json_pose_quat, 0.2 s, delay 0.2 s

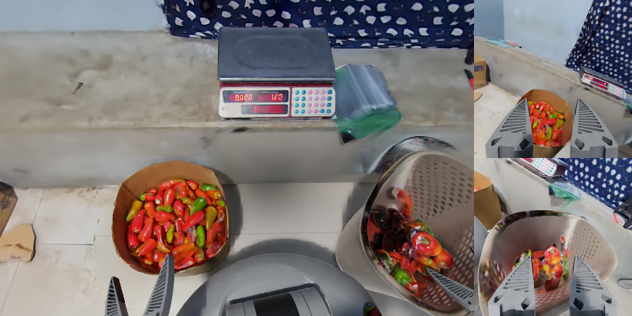R 226 -454 436, 72 -7 -69, 25 -90 35, 102. L 336 261 542, 93 0 -36, 12 -94 31, 119. Base. Camera 265 78 1117, 45 -9 -89, -19 -98 0
{"right": {"position": [0.226, -0.454, 0.436], "rotation": [0.116, 0.901, 0.187, 0.374], "gripper": 0.102}, "left": {"position": [0.336, 0.261, 0.542], "rotation": [0.096, 0.813, 0.141, 0.556], "gripper": 0.119}, "base": [0.000, 0.000, 0.000]}

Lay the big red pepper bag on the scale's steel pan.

{"right": {"position": [0.221, -0.460, 0.431], "rotation": [0.119, 0.903, 0.188, 0.368], "gripper": 0.103}}
